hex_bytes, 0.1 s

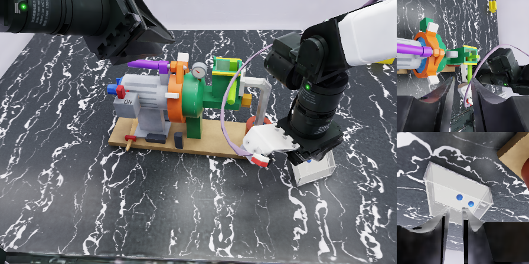R 203 444 344, 2 100 -1, -48 2 88, 19. L -62 219 375, 54 45 71, 71 -69 -11, 25. Camera 483, -1 74 67, 100 2 0

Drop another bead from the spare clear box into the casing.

8027F68247FD7FD7CBCB5800800800800800800BAF
